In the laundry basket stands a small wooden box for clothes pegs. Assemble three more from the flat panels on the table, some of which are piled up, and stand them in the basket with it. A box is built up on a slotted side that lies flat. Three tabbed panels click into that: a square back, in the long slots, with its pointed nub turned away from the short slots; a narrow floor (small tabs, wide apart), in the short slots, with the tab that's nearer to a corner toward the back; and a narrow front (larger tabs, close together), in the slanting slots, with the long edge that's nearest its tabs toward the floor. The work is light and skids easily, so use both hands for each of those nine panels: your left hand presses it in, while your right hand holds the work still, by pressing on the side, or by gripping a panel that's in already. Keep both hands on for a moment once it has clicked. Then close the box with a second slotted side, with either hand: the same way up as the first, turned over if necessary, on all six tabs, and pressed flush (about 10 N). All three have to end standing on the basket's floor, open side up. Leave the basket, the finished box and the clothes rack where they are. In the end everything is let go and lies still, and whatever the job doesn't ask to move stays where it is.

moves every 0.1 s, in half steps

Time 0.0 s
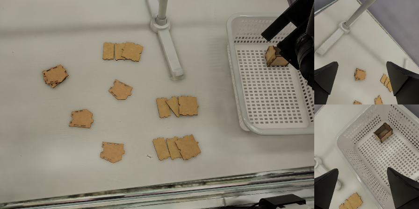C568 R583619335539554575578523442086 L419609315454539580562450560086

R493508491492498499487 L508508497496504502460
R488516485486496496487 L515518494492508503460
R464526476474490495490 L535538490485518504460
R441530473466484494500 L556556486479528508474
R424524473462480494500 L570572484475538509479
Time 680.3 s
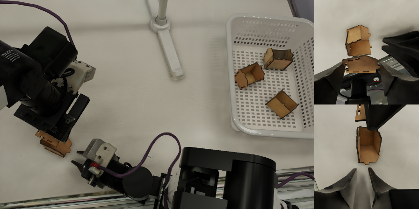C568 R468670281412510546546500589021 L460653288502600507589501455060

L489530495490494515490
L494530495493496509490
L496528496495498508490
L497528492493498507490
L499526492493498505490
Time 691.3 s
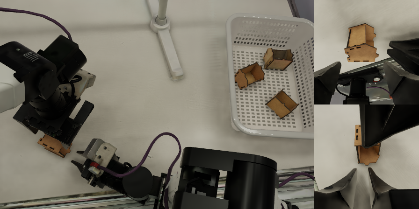C568 R468670281412510546546500589021 L458659287492600500591507458076

L502482504502502496460
L502486504500502496460
L502488504500502498460
L500488504500502498463
L502488504500502498468
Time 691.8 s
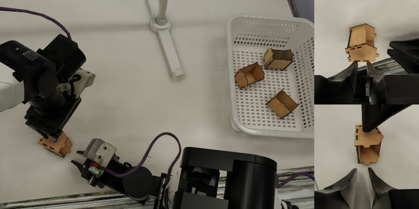C568 R468670281412510546546500589021 L458658287493600500591507459008

L502488504500502498485
L502488502
L502488502
L502490502
L502492500
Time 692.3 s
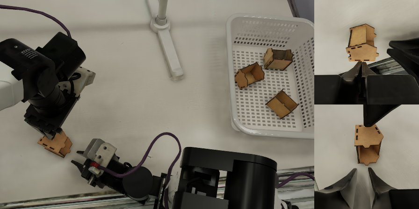C568 R468670281412510546546500589021 L458657288493600500591507459000

L500496498
hold
hold
hold
hold
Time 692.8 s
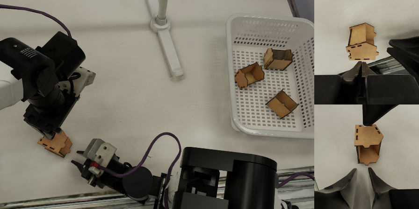C568 R468670281412510546546500589021 L458657288493600499591506458000

hold
L504502504502500498500
L505506509
L505516511504500498500
L505524511
L503532508
L502540502500502500500
L496542496
L496536496
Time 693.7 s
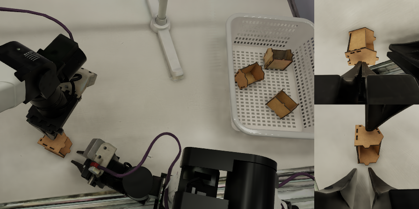C568 R468670281412510546546500589021 L458660288494600500590506457000

L498528498
L498522500
L498520498
L498520496
L496532496496500502500
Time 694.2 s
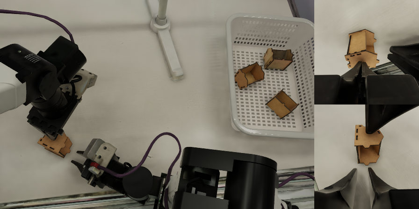C568 R468670281412510546546500589021 L458662288494600501590506457000

L496542498
L498564500496500504500
L498588504497500506500
L498590504497500506500
L499596508
L497608508499500506500
L484608482499500506500
L469608456499500506500
L469608456499500506500
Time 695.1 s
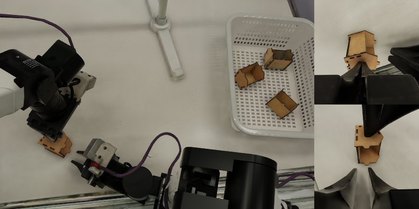C568 R468670281412510546546500589021 L458663288497600504590505457000

L465608486493500509500
L464608518484500514500
L462608530484500514500
L492608535488502517500
L521608543500504518500
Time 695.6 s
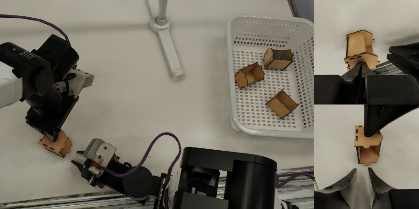C568 R468670281412510546546500589021 L458663288500600494591498459000

L521606545506504519500
L526606517512502515500
L534606488517502506500
L534606486518502502500
L505606476512500497500
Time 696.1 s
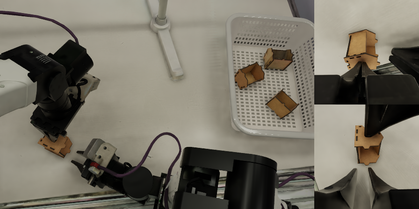C568 R468670281412510546546500589021 L458663288489599498589509456000

L476606465503496494500
L464606460499496494500
L465608488490496499500
L462608518485498506500
L462608530483500512500
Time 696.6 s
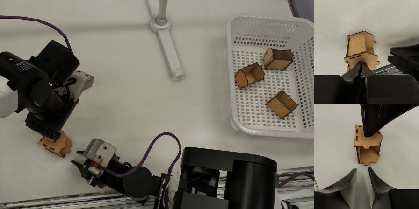C568 R468670281412510546546500589021 L458663288500600501591501458000

L492608537488502517500
L521606543500504518500
L523606545508504519500
L526606517515504514500
L534606488517502506500
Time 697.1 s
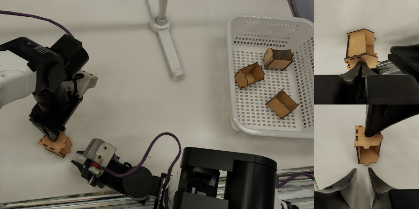C568 R468670281412510546546500589021 L458663288493599491591503458000

L534606486518502502500
L505606476512500497500
L478606465503496494500
L464606460497496494500
L484606484490496497500
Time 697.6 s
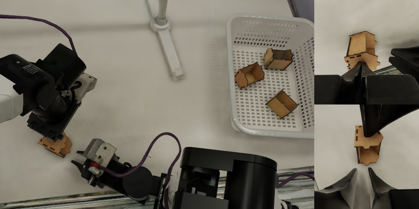C568 R468670281412510546546500589021 L458663288496600506590507457000

L499608510485498506500
L501608508485500510500
L499596508487500511500
L499584508495500506500
L499548506500500502500
